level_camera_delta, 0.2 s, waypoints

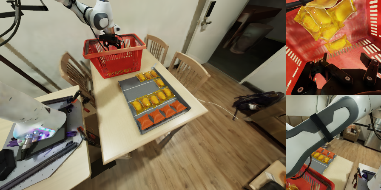R -281 401 831, -11 98 16, -99 -12 2, 87. Camera 575, 0 80 61, 100 1 0

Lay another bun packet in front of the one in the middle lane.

R498528533500507501501
